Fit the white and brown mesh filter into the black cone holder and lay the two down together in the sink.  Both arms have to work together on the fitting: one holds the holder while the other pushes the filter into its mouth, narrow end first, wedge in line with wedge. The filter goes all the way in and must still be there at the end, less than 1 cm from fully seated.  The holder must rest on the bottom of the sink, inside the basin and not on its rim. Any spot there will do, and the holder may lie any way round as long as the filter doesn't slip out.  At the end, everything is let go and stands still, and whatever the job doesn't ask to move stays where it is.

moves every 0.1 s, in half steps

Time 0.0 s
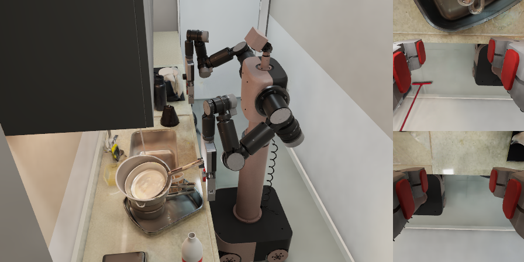C534 R488774746501600499490501600106e509721771 L511772533502600497489503599106e536718517

R494492494498488506500 L506504508502500504494
R488484486496476512500 L518512514506502506500
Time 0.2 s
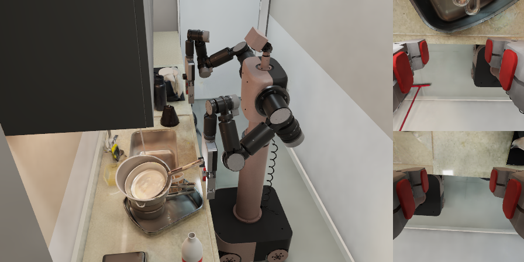C534 R487773745498600498484501599105e509720771 L511772535498600499490501599098e536719516

R490486488496482510500e508482534 L516512510506502504500e525502464
R490488486494484510500e511476544 L512512512504500502493e527490458
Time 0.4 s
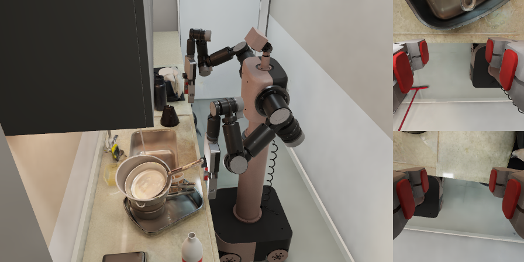C534 R486772744495600497479502598106e510719774 L512773536497600501490499600099e538720513

R486486490496480512500 L514514514502500502492
R488486488496482512500 L514512514502502502505
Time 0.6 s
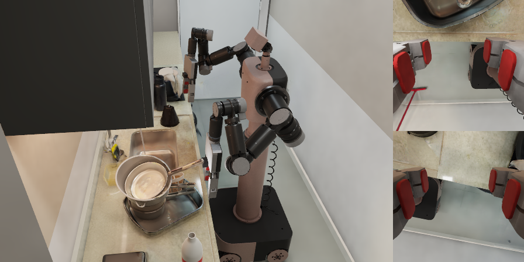C534 R484770743490599495470502595105e511717777 L513774538495600502490497599091e540720510

R488486484494484512500e510488528 L510512518504502500490e516492476
R484488482494482512500e512486530 L506512522502500498490e514486476
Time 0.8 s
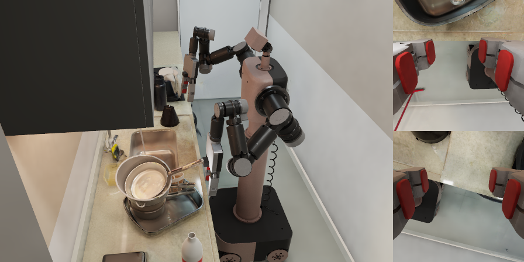C534 R483769741485599491464503593105e512717779 L514775541495600504490496599079e542719509

R484488488496482512500 L506512516500498498500
R492492490496490506500 L504508512
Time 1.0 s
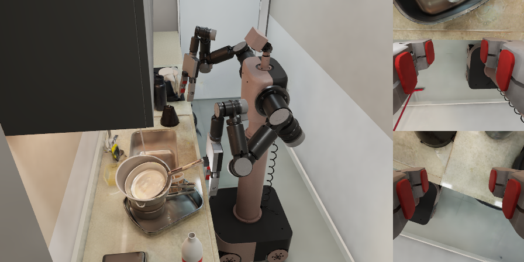C534 R481768740482598489458503591105e512716781 L514776542495600504490496599081e542719508

R492494488496490506500 L502506512500500498488
R486490482494486510500 L500506520498500498488
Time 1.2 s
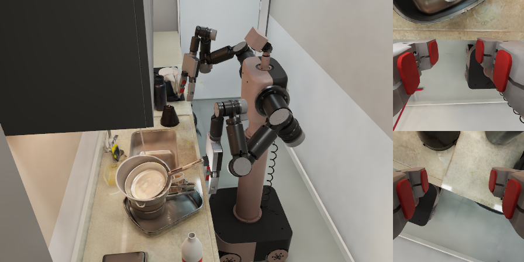C534 R480767739480597487454503589105e513717781 L514776544495600504489496599068e541719509

R484490480494486510500 L498506524e488490510
R484492482496488508500 L498506522498500496500e490488508
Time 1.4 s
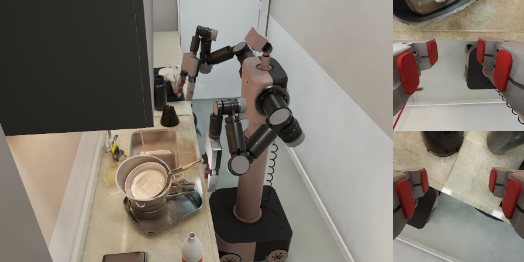C534 R478766737477596484450503586105e513718782 L513777547495600503490496599070e539718511

R484492482494490508500e508504510 L496504518496498496485
R484492480492488510500e510508512 L492500520494498498485
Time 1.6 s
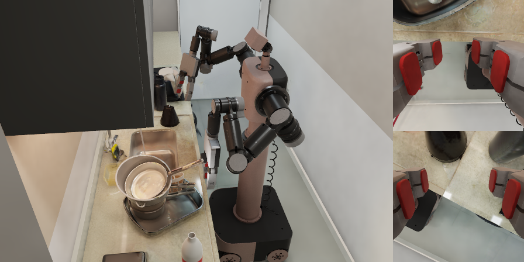C534 R476765735475595480446503584105e514718782 L512777550496600502488498599055e537717513

R484494482494490510500 L492500520494500496500
R484494480494490508500 L492500522494500496500
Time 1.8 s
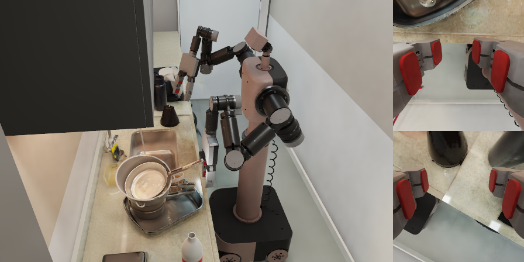C534 R474764733472593477443503582105e514720783 L510776552496600500488500599055e535716516

R488494484496490506500 L494500518494498498500
R488496484494492506500 L492498516492498500485
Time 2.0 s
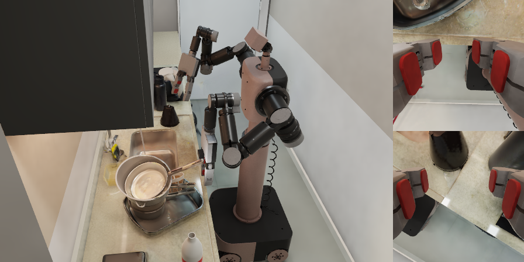C534 R472764732470592475440503580105e515721783 L509776554496600497487502599047e532714519

R484496480492492508500 L490494516492500500484
R482496480494494508500 L488492516490500500500
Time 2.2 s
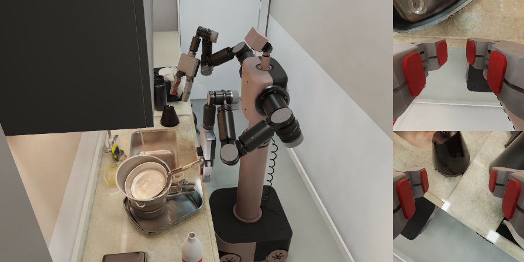C534 R470763730468590472438503578105e516723783 L507775556496600494487505599038e530713523

R482496480494492508500 L486494516490498500500
R484496478492492508500 L486494516490498500500
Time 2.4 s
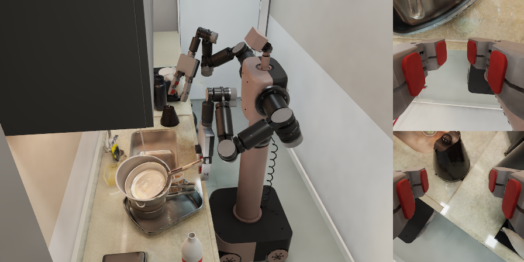C534 R468763728466589469436502576105e516724783 L505774558495599490485509599039e528711527

R490496484494494506500 L492496512492498500500
R488498484494494506500 L490494508494500502491e487502536
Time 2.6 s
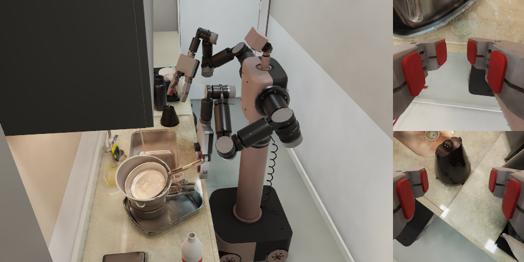C534 R466763726465587466434502575105e517726783 L504773559494599487485512598034e527710531

R484498480494496506500 L486492508492500502490e487504542
R484498478492496506500 L486492512490498502500
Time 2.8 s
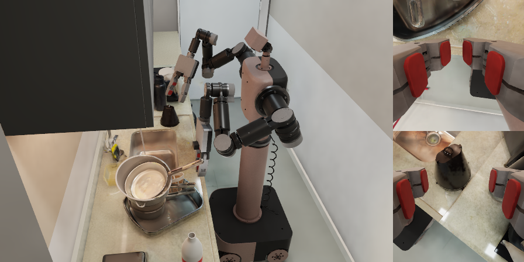C534 R464762724463585463433503574105e518728783 L502772560493598484484515598026e525710535

R484498478492494506500e514514512 L484492510490498504500
R484498480492494506500e516510516 L482492510490500504500
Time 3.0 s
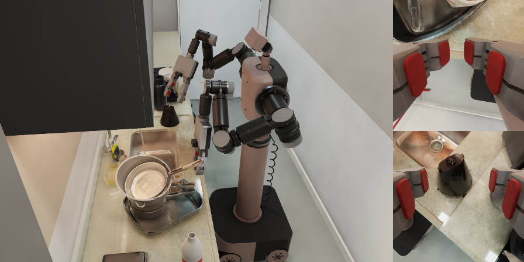C534 R462762721461583459431503572105e519729784 L500771562491598480483518597029e524708539

R484498482492496508500 L482492508490500504500
R492500486496498504500 L492496504494500502500e496510534
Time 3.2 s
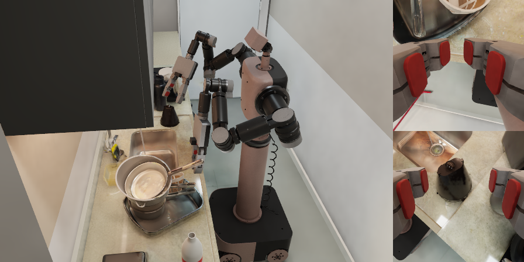C534 R460762720460581458430503572105e520731784 L498769562489597477482521596027e524707542

R492500486496496504500 L490498502496500502500e498516530
R484498480492496506500e516512514 L482498506494500502500
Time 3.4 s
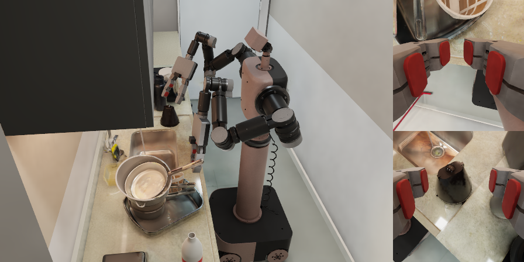C534 R458761718459579455429503571105e521732785 L496769562488596475481522596028e523708545

R484500478490498506500e524508526 L480496502494500504500
R486502480492496506500 L480494500494498504500
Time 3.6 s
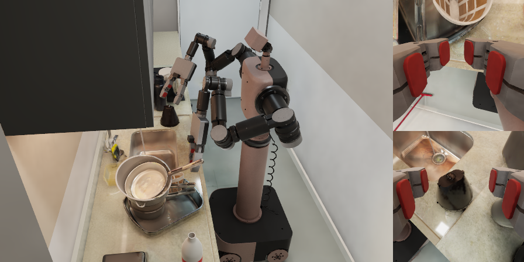C534 R456761716457576452429504570105e524732789 L493768563486595473480524595028e523707547

R486502480492496506500 L480494500492498504500e498506530
R484504486494498506500 L480494502492500504500e500512532
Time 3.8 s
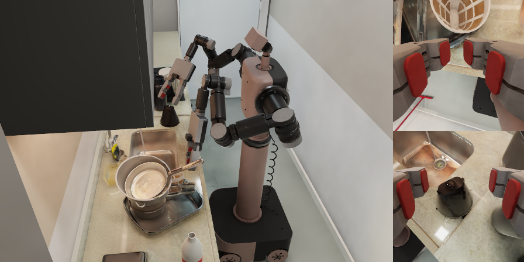C534 R454761714455574449428504569105e528730794 L491767563484594471479525594027e523707550

R492504494 L492502504
R494504492494498504500e541432561 L488502500498500502500
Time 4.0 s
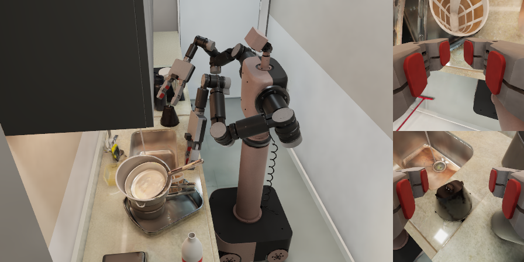C534 R453761713454572448428504569105e530726799 L489766564483594470479527594028e523707552

R488502480490498508500e555400573 L480500498
R488512492494500506500e545404549 L478500496498500502500e500508516
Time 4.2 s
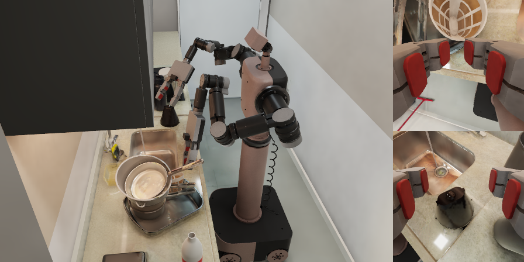C534 R451760710453568444426504567105e538713808 L486766564481593469478527594028e523707552

R488508488492500506500 L478500496496500504500e502514520
R488506488492500506500 L482504500
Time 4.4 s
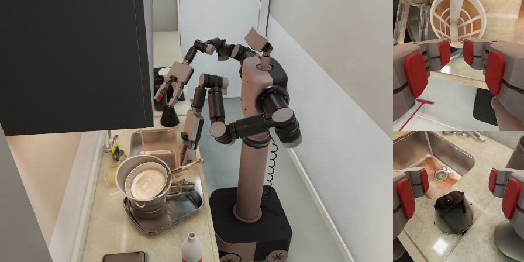C534 R449761708451565442426505567105e540707811 L483766564479592468478528594027e523708554

R492504488492498506500e514462510 L488502498498500500500
R494504486492498506500e516452510 L490502496e502510514
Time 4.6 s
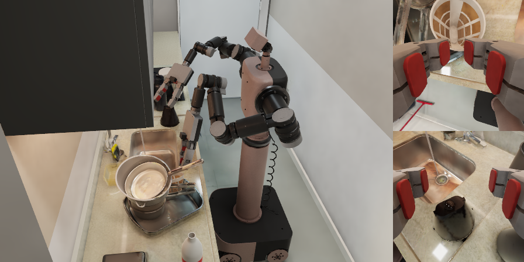C534 R448761706450561439425505566105e542703812 L481765564478592468478528593028e523708555

R494506488492500506500 L486504496498500500500e502514516
R494504488490500506500 L488506500
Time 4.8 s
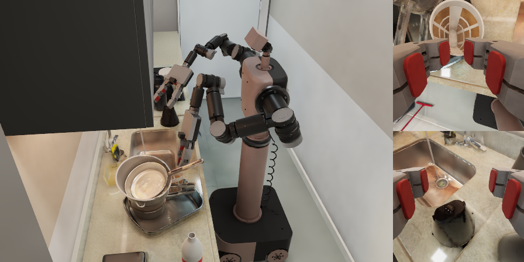C534 R446761705448557437425505566105e543700812 L480765564478592467477528593028e523709556

R496504488490500506500 L488504498500500500500
R496506488492500506500 L490504496
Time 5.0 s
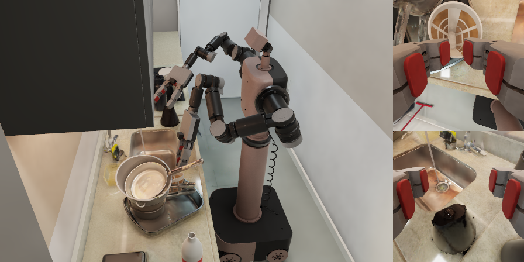C534 R446761704447554434424505565105e544698813 L478765564477592467477528593027e523709557

R498506490494498504500 L492504496498500500500e502512512
R500504490492498506500e504490500 L492504496e502514516
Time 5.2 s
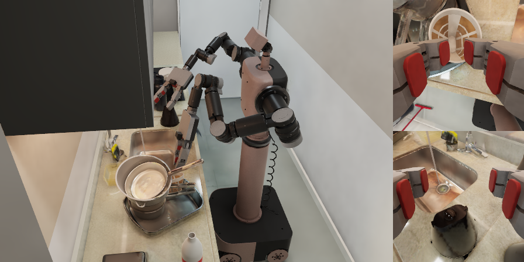C534 R445761702446551433424505565105e544699813 L476765564476591467477528593029e523709558

R500500490490498510500 L494506500
R508510494492498510500 L494504498500498500500
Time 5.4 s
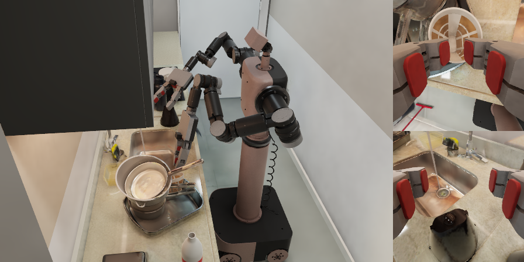C534 R445761701445546430423504563105e546700813 L476765563477591467477528593028e523709558

R506508494490500506500 L496506496
R506508492490500504500 L496506496
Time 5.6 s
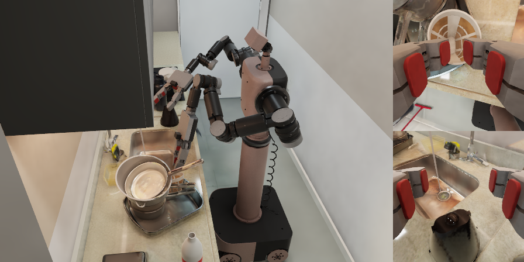C534 R446762701444542429422503563105e548706813 L475765564476591467476528593027e523709558

R502500494494500506500 L498504496
R504498498494500504500 L500504496e502512510
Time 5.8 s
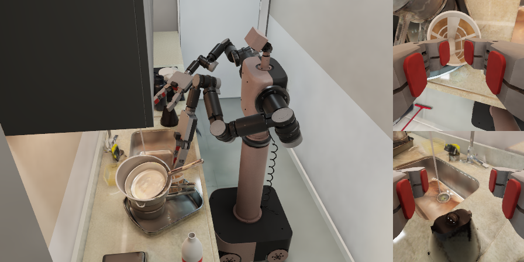C534 R446762700443540428422503563105e550710814 L474765564476591467476528593029e523709559

R506496500494498504500e512506502 L498504496e502514512
R506498500496498504500 L498506500
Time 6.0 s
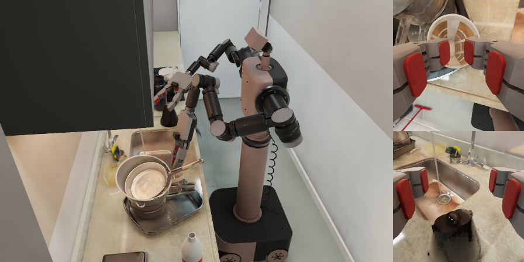C534 R447762700443538427421502562105e551711814 L473765564476591467476528593028e523710560

R506500500496500502500 L500506498
R506498498496500502500 L500506498
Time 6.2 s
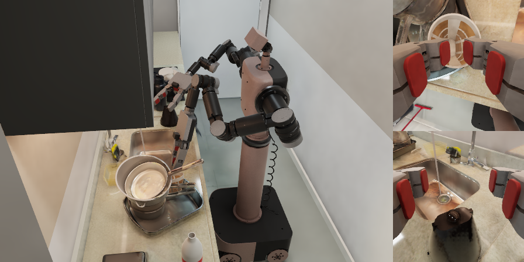C534 R447762701443537426421502562105e552712814 L473765563476591466476528593027e523710560

R504498498496500504500 L498506496
R504498500496498504500 L498504496
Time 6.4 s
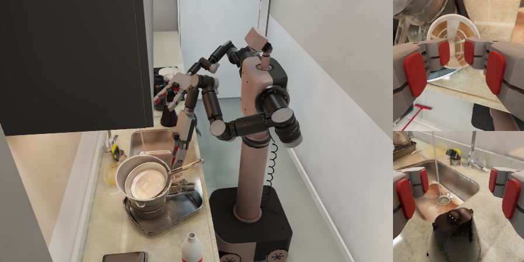C534 R447762700443534426421501561105e553714814 L473765563476591467476528593029e523710560

R506498500496498502500 L500504496500500500500
R506502500498500502500e516526500 L500506498e502512504
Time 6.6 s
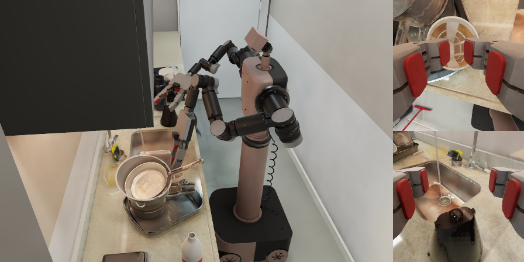C534 R448761700443533425421501561105e554714814 L472765564475591467476527593027e523710560

R504498500496500504500e518536500 L498506498
R506500500496498504500 L500506498
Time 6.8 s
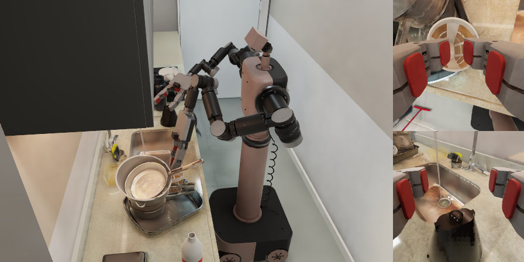C534 R448761700442531425421500561105e555716814 L471765563475591467476527593027e524710560

R504500500496498504500 L500504496
R504498500496500504500 L500504498
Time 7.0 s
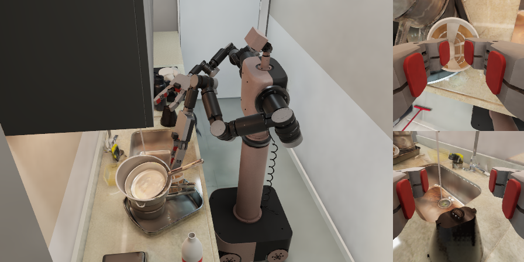C534 R449762700443530424420500560105e556718814 L471765563475591467476527593029e524710560

L500506498
L502506496
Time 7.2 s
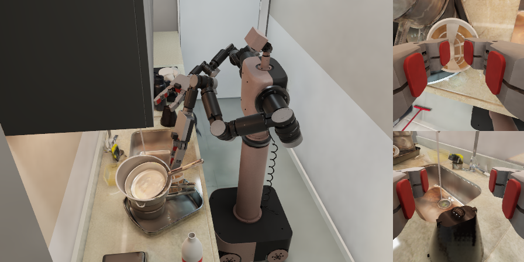C534 R449762700442529424420500560105e557719814 L471765563475591467476527593027e523710560

L504504496
L504504498
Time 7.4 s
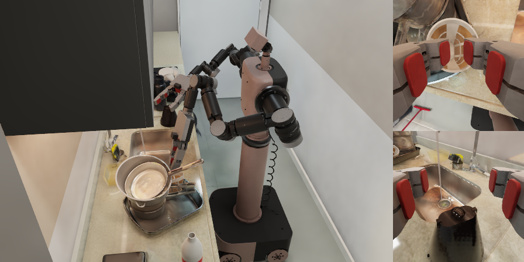C534 R449762700442529424420500560105e557719814 L471765563475591467476527593028e523710560

L504506498
L502504498
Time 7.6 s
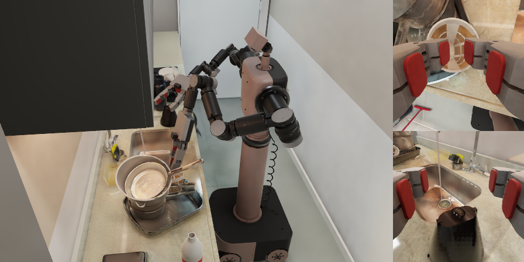C534 R449762700442529424420500560105e557719814 L471766563476591467476527593029e523710560

hold
hold
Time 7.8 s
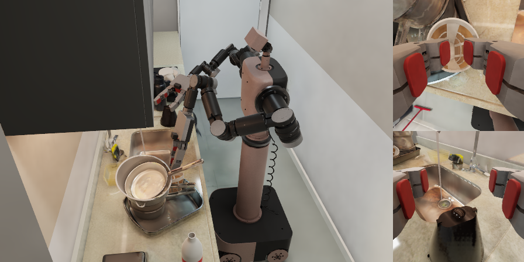C534 R449762700442529424420500560105e557719814 L471766563476591467476528593027e523710560

hold
hold
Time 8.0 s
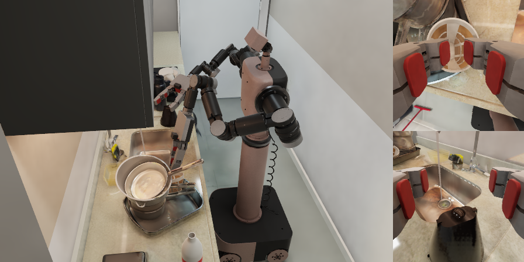C534 R449762700442529424420500560105e557719814 L471766563476591467476528593028e523710560

hold
hold
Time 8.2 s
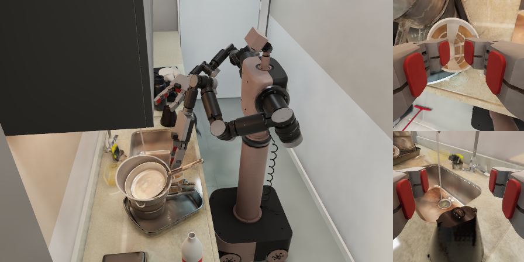C534 R449762700442529424420500560105e557719814 L471766563476591467476528593029e523710560

hold
R504510506 L498506498500500496500
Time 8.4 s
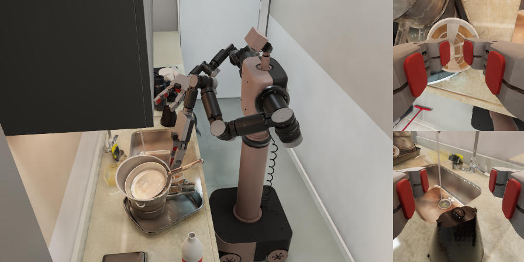C534 R449762700442529423420500560105e557720814 L471766563476591467476528593027e523710560

R508518512496500502500 L496512496500500492500
R508520514 L496512494500500490500
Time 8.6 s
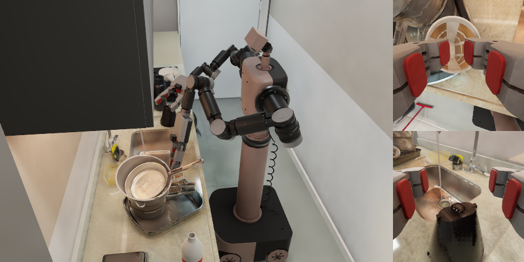C534 R450764702442527423420500560106e559721814 L471768562480592467477529593028e523708560

R508522514498500502500 L498512494500500490500
R510526512498500502500e522532494 L496514494500498490500
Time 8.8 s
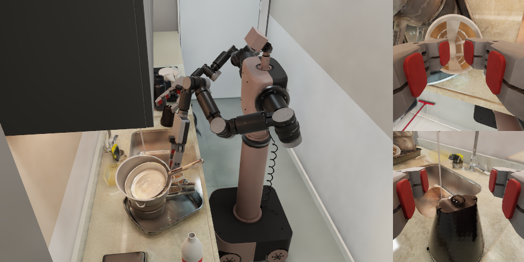C534 R451766703442526423420500560106e561723814 L470769562483593467478530593028e523706561

R510526512496500502500e522534492 L496516494500498490500
R508524514 L498514492500498490500
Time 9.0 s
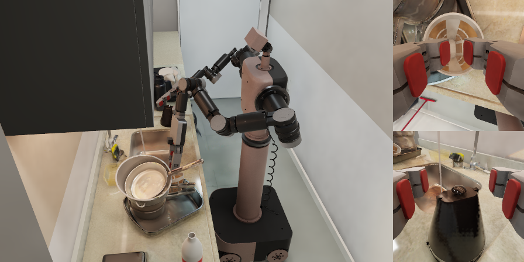C534 R452768704442524422420499560106e563726813 L470771561487593466479530593027e523703562

R508524514496500502500 L496514492500500490500
R504516510 L498510494
